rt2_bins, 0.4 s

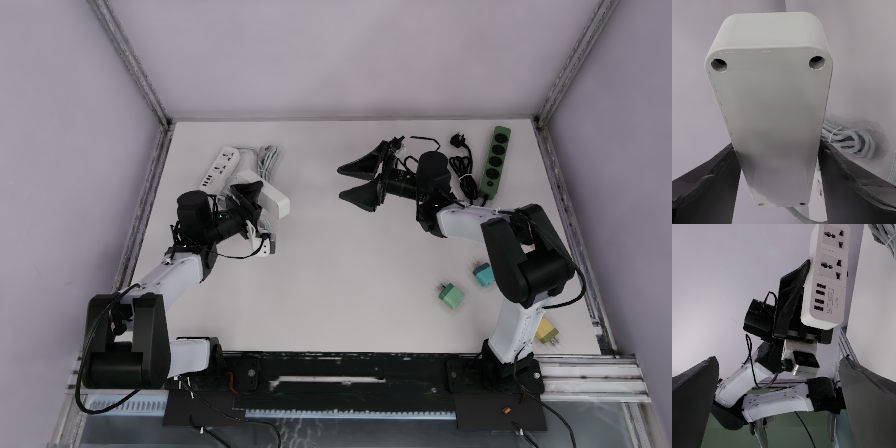R 363 12 223, 33 95 0, -2 0 -100, 83. L 365 211 164, 63 -72 -28, -29 11 -95, 49. Camera -152 10 945, 49 3 -87, 1 -100 -3

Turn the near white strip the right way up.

0 126 143 128 128 128 128 0 115 94 140 117 113 103 237
